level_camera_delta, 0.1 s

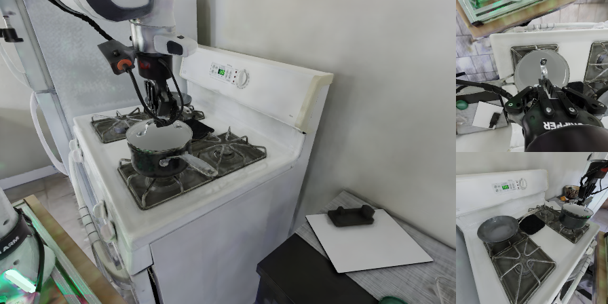R -166 238 526, -8 100 6, -54 -9 83, 16. Camera 445, 2 53 85, 100 -4 0

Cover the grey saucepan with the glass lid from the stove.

R496512501493500492484
